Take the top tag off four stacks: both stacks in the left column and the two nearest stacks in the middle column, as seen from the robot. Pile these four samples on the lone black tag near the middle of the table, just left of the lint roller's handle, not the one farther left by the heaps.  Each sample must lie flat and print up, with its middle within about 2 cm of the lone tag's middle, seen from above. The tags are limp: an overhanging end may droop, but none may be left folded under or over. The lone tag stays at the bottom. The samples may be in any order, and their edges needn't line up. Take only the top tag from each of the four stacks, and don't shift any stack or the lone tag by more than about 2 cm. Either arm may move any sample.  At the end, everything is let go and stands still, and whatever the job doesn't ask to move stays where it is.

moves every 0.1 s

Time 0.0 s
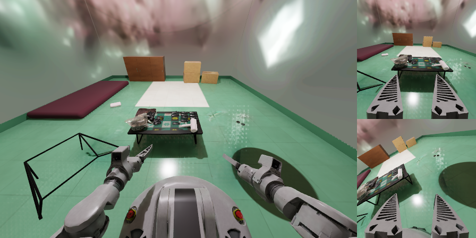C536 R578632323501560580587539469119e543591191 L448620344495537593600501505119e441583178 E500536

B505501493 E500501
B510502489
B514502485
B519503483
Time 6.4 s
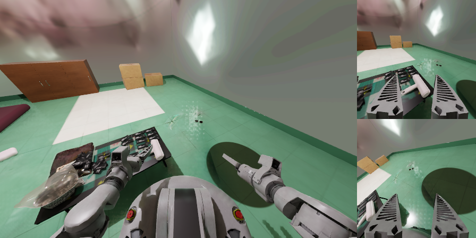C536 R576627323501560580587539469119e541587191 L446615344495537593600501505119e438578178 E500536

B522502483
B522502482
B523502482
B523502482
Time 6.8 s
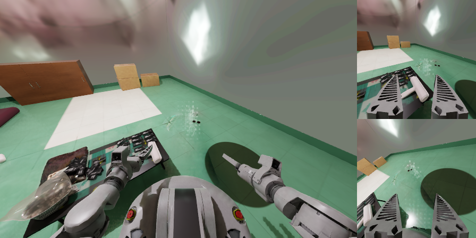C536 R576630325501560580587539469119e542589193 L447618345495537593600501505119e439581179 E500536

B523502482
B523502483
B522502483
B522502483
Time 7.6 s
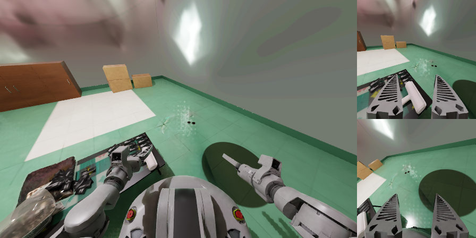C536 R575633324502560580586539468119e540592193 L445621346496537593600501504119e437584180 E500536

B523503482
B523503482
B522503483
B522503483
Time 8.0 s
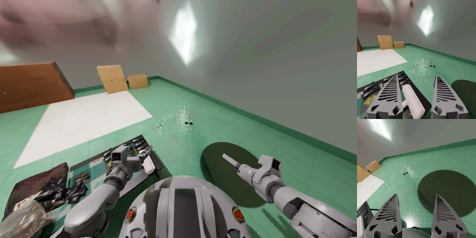C536 R578630326500560580587539470119e546589193 L448618344493537593600501507119e443581178 E500536

B522502483
B522502483
B523502483
B523502483
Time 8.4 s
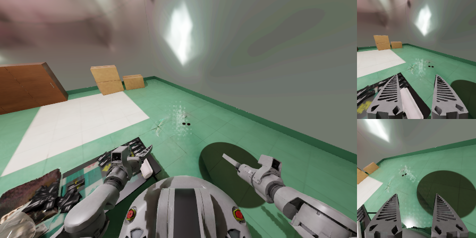C536 R577632325501560580586539469119e542591193 L447620346495537593600501505119e439583180 E500536

B523502483
B523503482
B523503482
B522503482
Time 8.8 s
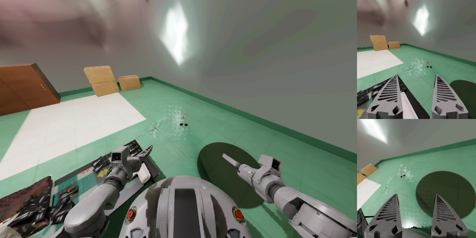C536 R577627322502560580586539468119e541586191 L448615344496537593600501504119e439578178 E500536

B522503483
B522502483
B518502488
B513501493
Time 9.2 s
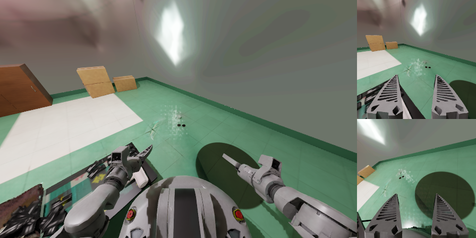C536 R575625324501560580587539469119e540584192 L445612344495537593600501505119e438576178 E500536

B508501496
hold
hold
hold
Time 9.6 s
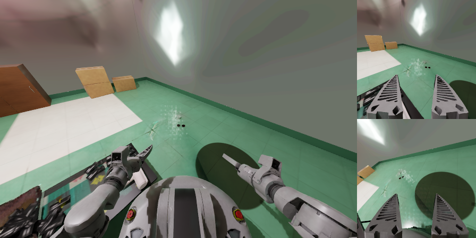C536 R575625323501560580587539469119e540584191 L445612344495537593600501505119e438576178 E500536

hold
L487507498496503503460
L474515497491506505460
L475514498491506505460
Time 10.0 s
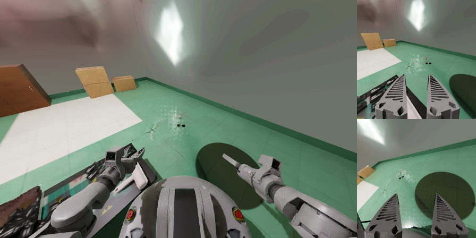C536 R575625323501560580587539469119e540584191 L439616342497543590600505501075e434576179 E500536

L476512499492507505473
L473514498491508505481
L477514499492506504500
L476514499492506505500
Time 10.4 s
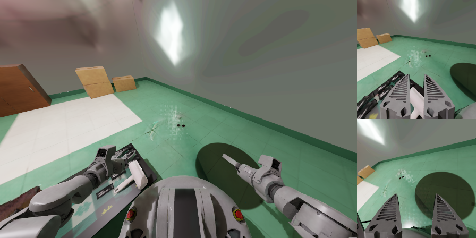C536 R575625323501560580587539469119e540584191 L427622341501555584599512491047e422578186 E500536

L472516498490507505500
L475515498491507505500
L475514499491507505500
L471517497490507506500
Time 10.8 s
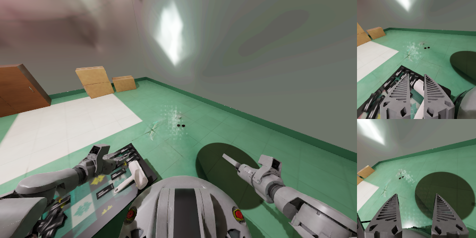C536 R575625323501560580587539469119e540584191 L417628339504564577597516481047e410576192 E500536

L472515498491506505500
L472515498491507505500
L470517497490507506500
L473515497491506506500
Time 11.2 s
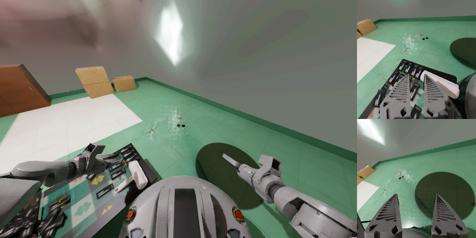C536 R575625323501560580587539469119e540584191 L405635337506575566593521468047e396567201 E500536

L471514497491506506500
L466516497490507506500
L469514498492506506500
L469513498492507506500
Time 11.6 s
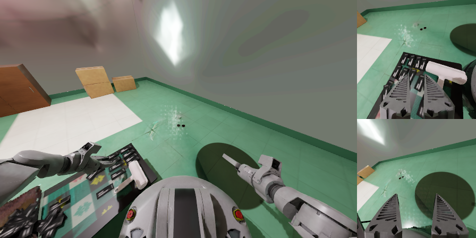C536 R575625323501560580587539469119e540584191 L393641335505583555588522458047e386558209 E500536

L468516497491508506500e479469525
L470514498492506506500
L473514496491506506500
L471516496490508506500
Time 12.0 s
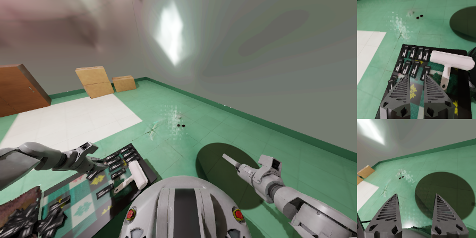C536 R575625323501560580587539469119e540584191 L382648333503590544582522448047e380548218 E500536

L469514498491507506500
L468513499491507506500
L466513499491507507500
L468510501492507507500
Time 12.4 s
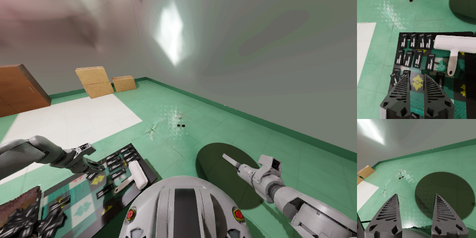C536 R575625323501560580587539469119e540584191 L370655330500595530575520437047e377540230 E500536

L469510501492507506500
L468510502492507506500
L470507504493506505500e501496528
L482499507497504503500e501505514
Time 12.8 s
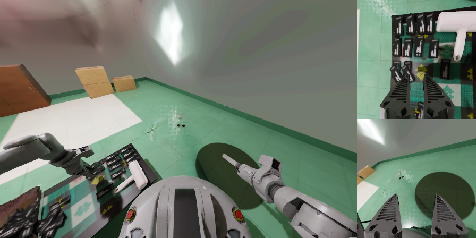C536 R575625323501560580587539469119e540584191 L359660327495598518568517429047e377536242 E500536

L486496512500503502500
L487503504497503502500
L485502503497503503500
L486496509499502503500e501506508
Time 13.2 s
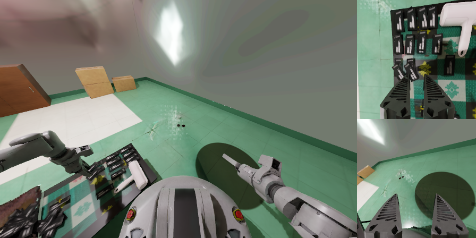C536 R575625323501560580587539469119e540584191 L353662327492599514565516426047e377536246 E500536

L489499505499502502500e501510505
L495501505499502500500
L495501503
L494500504500501501500
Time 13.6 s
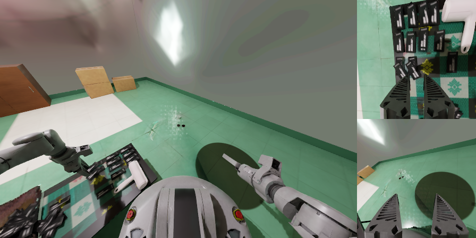C536 R575625323501560580587539469119e540584191 L351663328492599513563515424047e378538248 E500536

L494501501499501502500
L494502501498502501500
L494500502
L497497505
